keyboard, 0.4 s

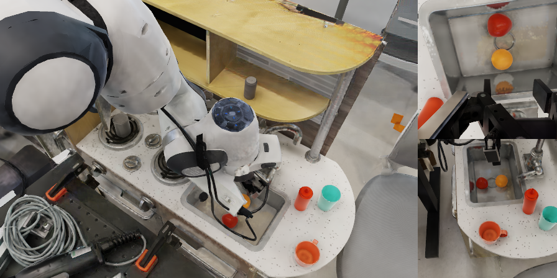R 80 812 431, 10 99 12, -74 0 67, 54. Camera 896, 0 82 58, 100 0 0

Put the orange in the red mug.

> d2 f34 w3
